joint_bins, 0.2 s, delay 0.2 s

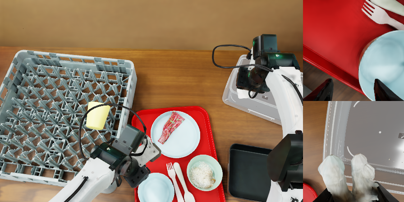R joints -1 126 117 -63 4 10, 499 -271 154, 30 -6 -95, -23 -97 -1, 39. L joints -26 81 48 -47 14 19, 208 92 94, 3 -30 -95, -73 -66 18, 46. Camera 65 38 891, 45 3 -89, 2 -100 -2

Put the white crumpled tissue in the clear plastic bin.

125 143 116 153 127 126 87 128 128 128 128 128 128 121
